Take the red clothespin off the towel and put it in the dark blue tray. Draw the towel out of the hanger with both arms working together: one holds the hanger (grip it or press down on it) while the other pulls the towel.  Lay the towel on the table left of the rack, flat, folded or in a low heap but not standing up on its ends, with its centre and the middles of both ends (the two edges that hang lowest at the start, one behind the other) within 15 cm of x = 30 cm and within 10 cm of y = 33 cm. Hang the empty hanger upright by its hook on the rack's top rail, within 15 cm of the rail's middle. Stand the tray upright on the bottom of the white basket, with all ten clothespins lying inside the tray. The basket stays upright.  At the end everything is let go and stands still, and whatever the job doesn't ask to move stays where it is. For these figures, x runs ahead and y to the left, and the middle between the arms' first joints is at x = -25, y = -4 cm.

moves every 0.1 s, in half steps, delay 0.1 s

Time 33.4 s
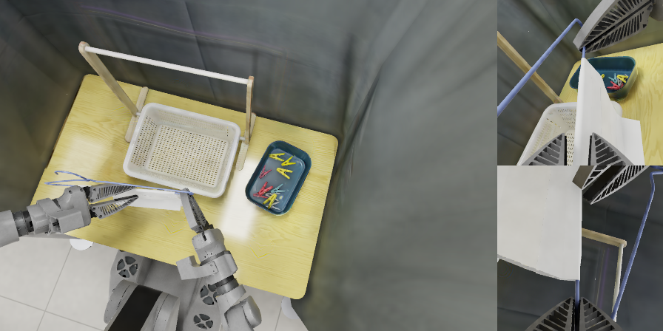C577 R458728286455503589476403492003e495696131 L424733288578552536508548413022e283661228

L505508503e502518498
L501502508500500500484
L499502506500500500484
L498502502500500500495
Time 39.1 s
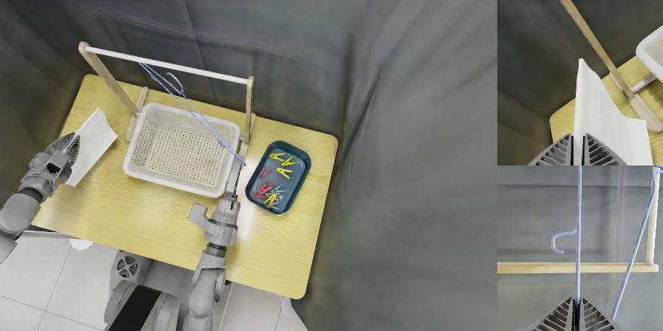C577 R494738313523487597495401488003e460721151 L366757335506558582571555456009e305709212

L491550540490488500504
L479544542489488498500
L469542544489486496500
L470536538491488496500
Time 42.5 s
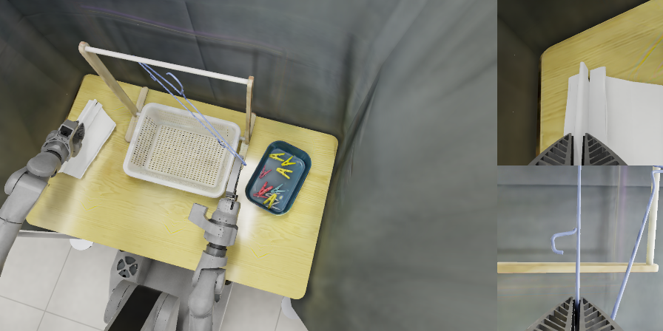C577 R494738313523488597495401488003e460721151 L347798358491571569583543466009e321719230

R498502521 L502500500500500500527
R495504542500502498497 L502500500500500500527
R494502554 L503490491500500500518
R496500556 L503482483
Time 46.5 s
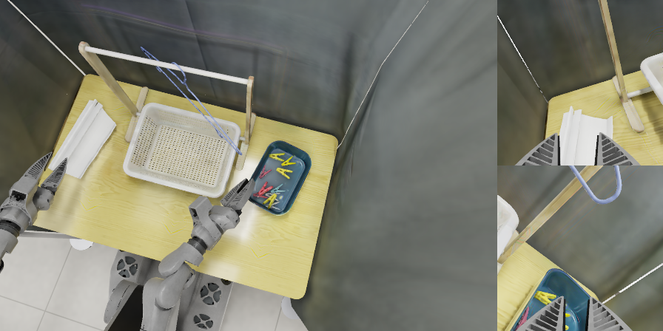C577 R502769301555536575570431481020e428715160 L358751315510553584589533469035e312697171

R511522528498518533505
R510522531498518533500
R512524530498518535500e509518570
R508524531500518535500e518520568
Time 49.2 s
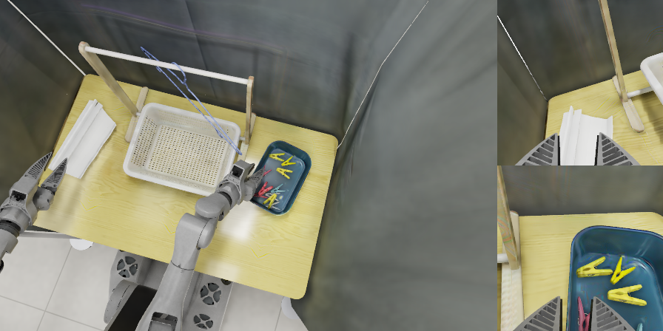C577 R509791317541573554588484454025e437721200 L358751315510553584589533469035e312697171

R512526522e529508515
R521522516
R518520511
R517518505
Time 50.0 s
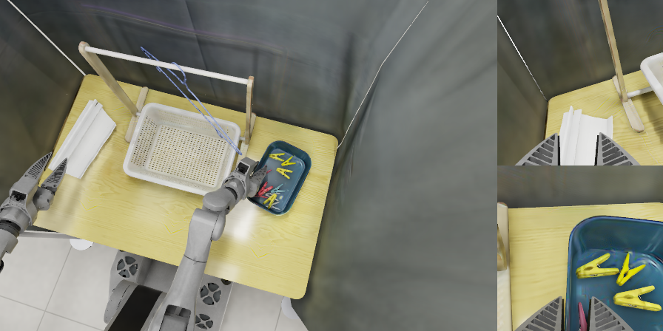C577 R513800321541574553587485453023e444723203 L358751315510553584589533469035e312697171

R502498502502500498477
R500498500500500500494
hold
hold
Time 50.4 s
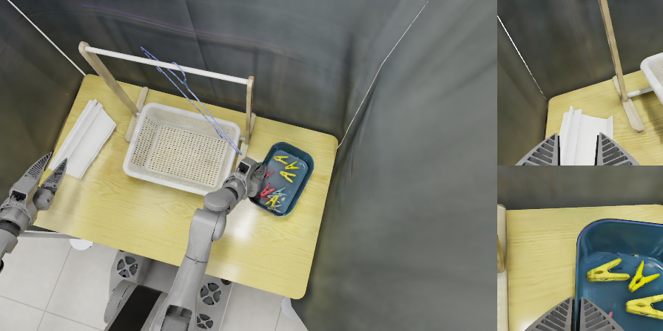C577 R513800321542573554587485453004e445723202 L358751315510553584589533469035e312697171

hold
R492458481500496500496
R485418462500490500496
R479402449500480498496
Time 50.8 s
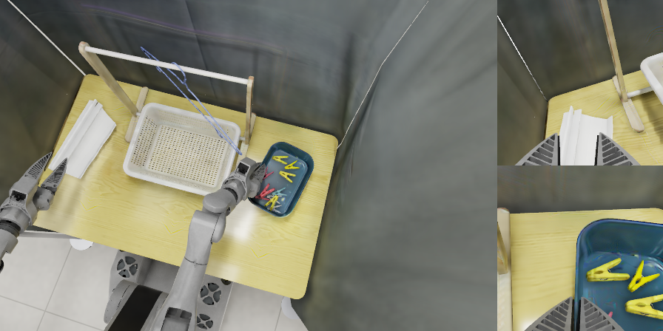C577 R512794319540573555588485455004e446724200 L358751315510553584589533469035e312697171

R477404443500474498496
R477422443500468498496
R474438446500462498496
R475458450497460496496
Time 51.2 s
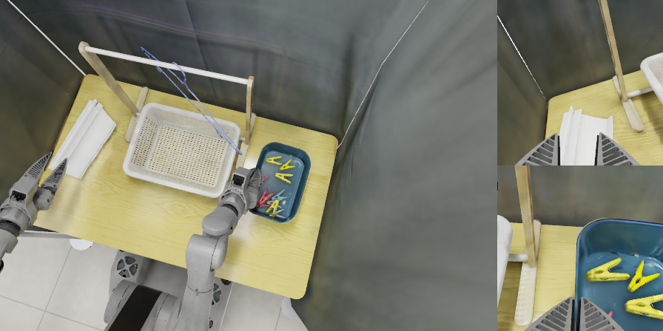C577 R506776310528572563595486473004e455727187 L358751315510553584589533469035e312697171

R479470451495462497496
R482478455493462497496e627484436
R482482459495462497496e631472438
R487486460497460494496e620460433
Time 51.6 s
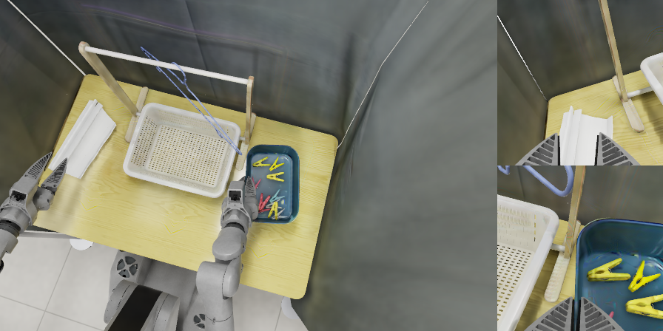C577 R499770302510573568599487500004e474726173 L358751315510553584589533469035e312697171

R479488465499458494496
R472494469499460496496
R471494473500460498496
R465498476498460498496
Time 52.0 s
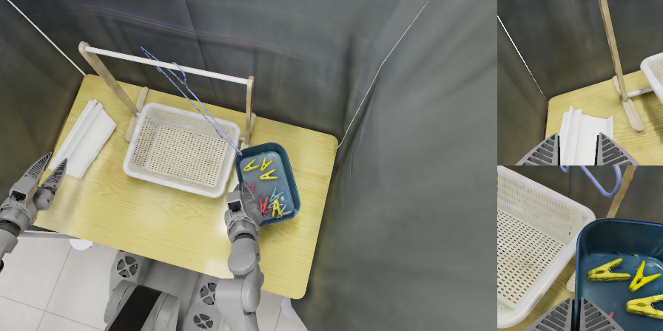C577 R494767296492573568595485528004e493718162 L358751315510553584589533469035e312697171

R466498480500460498496
R463498486500460498496
R459500489500460498496
R455500496500460498496
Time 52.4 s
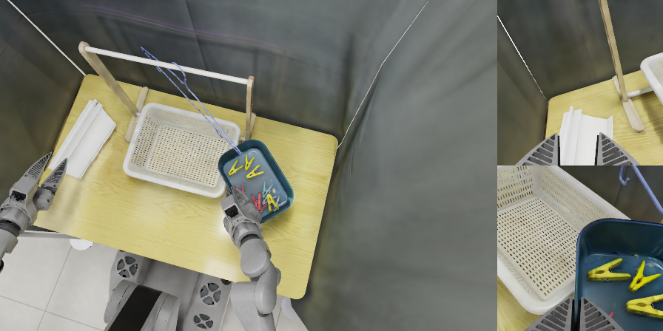C577 R486766293473573563583485553004e505709159 L358751315510553584589533469035e312697171

R454498504500460498496
R455496512502460498496
R455494518504460497496
R450494527504462497496
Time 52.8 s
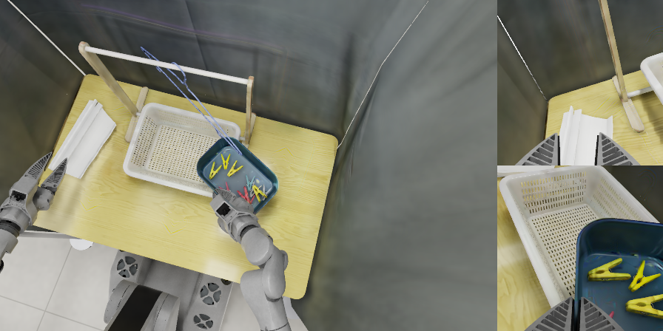C577 R474767292456574552565486575004e513704165 L358751315510553584589533469035e312697171

R446490538504464497496
R470484538506478499496
R472482546506484499496
R451498543502482500496
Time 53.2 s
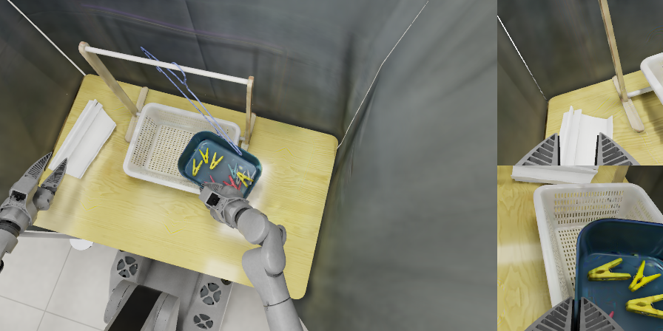C577 R464768296447573542548486587004e517705177 L358751315510553584589533469035e312697171

R443490555504480499496
R469484544506488499496
R467486543504490499496
R451500543502488500496
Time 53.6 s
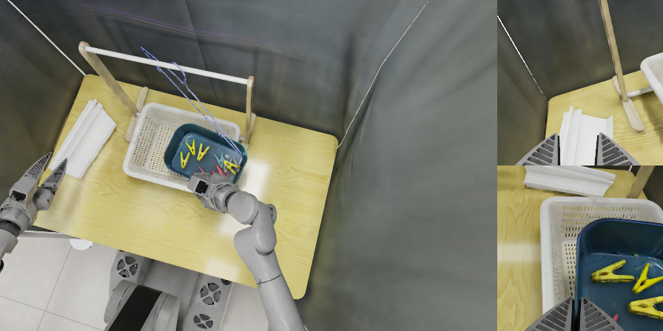C577 R455768302443574536538485591004e514708188 L358751315510553584589533469035e312697171

R445494553502486502496
R465490541504490501496
R472488536504492499496
R470498528502492500496
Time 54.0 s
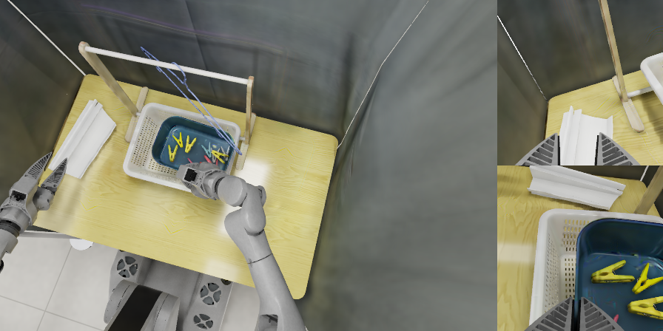C577 R447769309440573532531485594004e511711199 L358751315510553584589533469035e312697171

R470496528502494500496
R476496523502494500496e500492533
R481496518e505488530
R492492522502496500496
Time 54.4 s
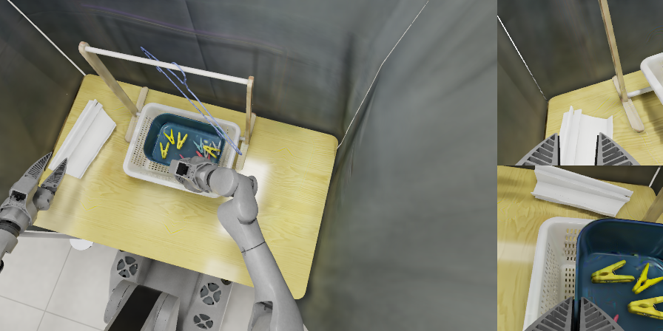C577 R441769312438573529527485595004e509711205 L358751315510553584589533469035e312697171

R493494518
R488496510
R487500508
R489502508500496500496
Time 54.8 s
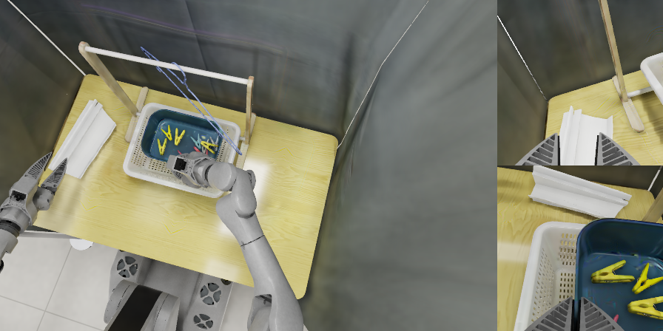C577 R439769315438573528525485596004e509710208 L358751315510553584589533469035e312697171

R492500510e505490517
R494496509e508488513
R502494510
R503498506
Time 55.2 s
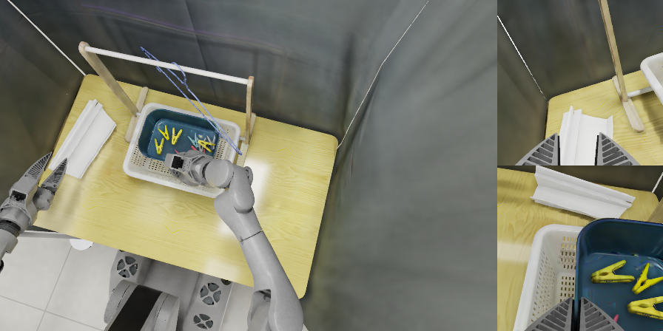C577 R437769316437573527524485596004e509709210 L358751315510553584589533469035e312697171

hold
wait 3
R498530502
R498560502
R496568499
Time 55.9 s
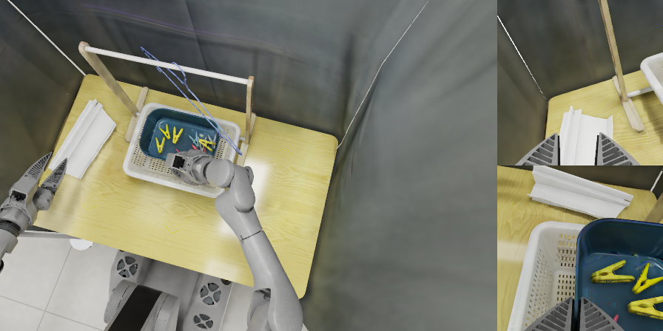C577 R438772317437573527524484596004e508709210 L358751315510553584589533469035e312697171

R495568497
R497572496
R497550496
R495544497
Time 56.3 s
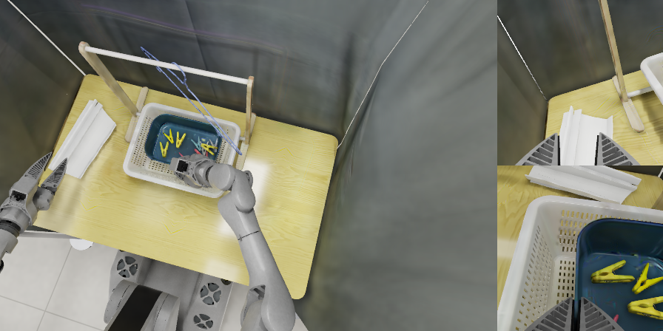C577 R438785317438573527524485596004e504712210 L358751315510553584589533469035e312697171

R498552498
R497552496
R497542496
R495528497
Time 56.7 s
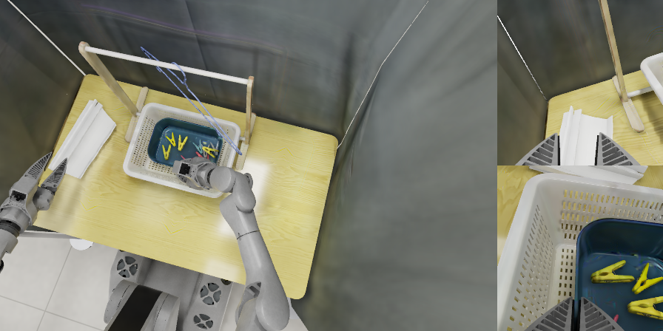C577 R438794317437573527524485596004e501714211 L358751315510553584589533469035e312697171

R497522496
R497512496500500500514
R497506496500500500512
R497504496500500500511
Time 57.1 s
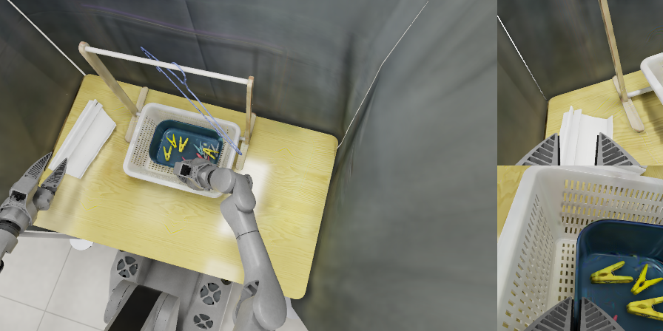C577 R437797317437573527524485596010e500715211 L358751315510553584589533469035e312697171

R498502498
hold
hold
R499472494
R499440492
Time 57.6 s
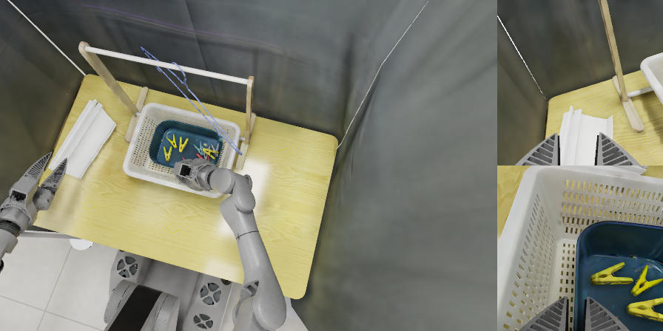C577 R437796317437573528524484596015e501714211 L358751315510553584589533469035e312697171

R504422487
R505420483
R513412469
R520406456
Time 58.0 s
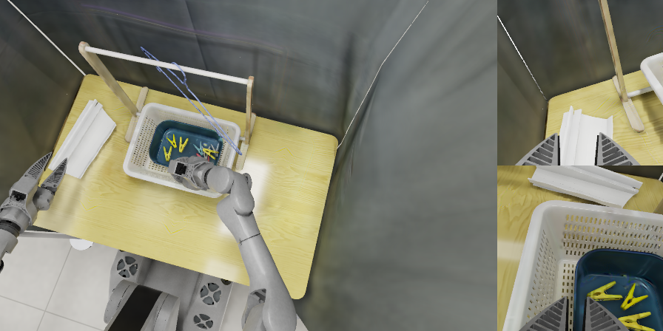C577 R437780315437573528524484596015e507711207 L358751315510553584589533469035e312697171

R534414439498500498514e548474451
R542424427498500498514e550468440
R542432417498500498520
R544436417498498498514
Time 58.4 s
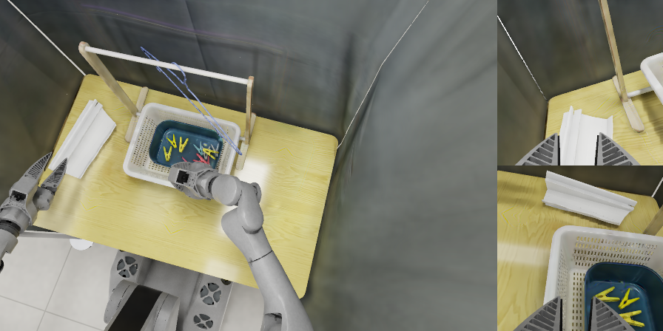C577 R443761304437572529524483596029e516706199 L358751315510553584589533469035e312697171

R529468446495498497508
R511500474
R501504492
hold
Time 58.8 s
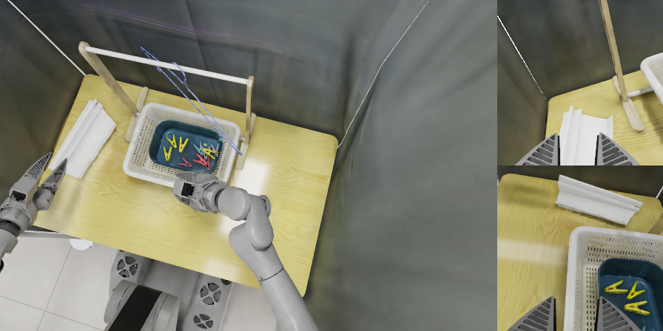C577 R447755296438573527523484596039e522700192 L358751315510553584589533469035e312697171

hold
hold
hold
hold
hold
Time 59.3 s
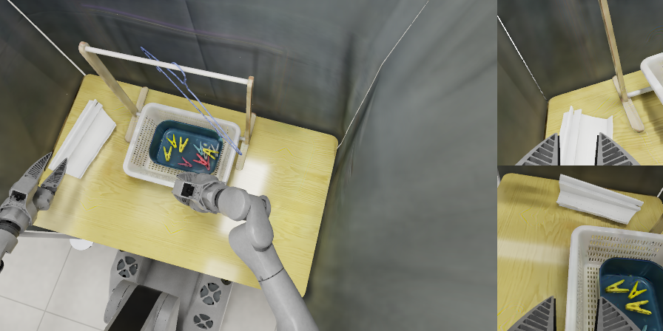C577 R447755296438573527523485596039e522700192 L358751315510553584589533469035e312697171

hold
hold
hold
hold
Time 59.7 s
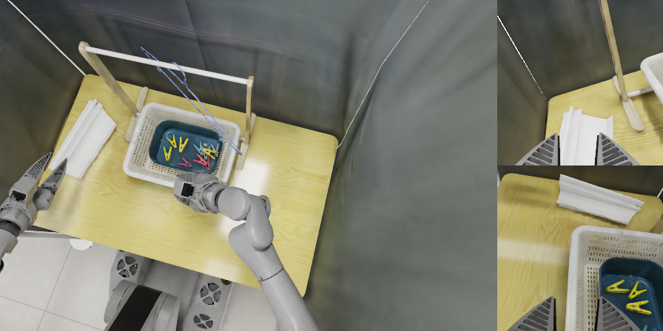C577 R447755296438573527523485596039e522700192 L358751315510553584589533469035e312697171

hold
hold
hold
hold
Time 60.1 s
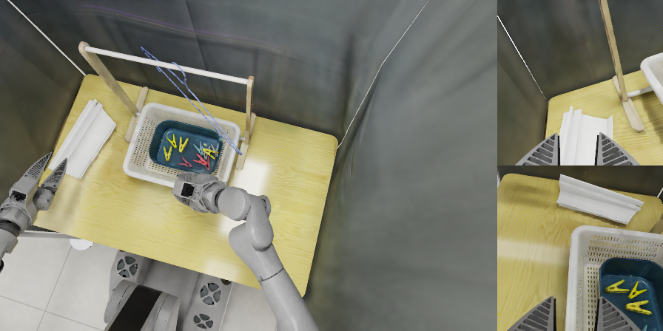C577 R447755296438573527523485596039e522700192 L358751315510553584589533469035e312697171

hold
hold
hold
hold
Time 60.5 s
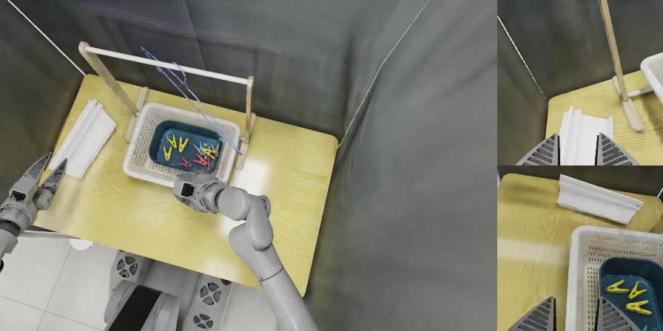C577 R447755296438573527523485596039e522700192 L358751315510553584589533469035e312697171

done
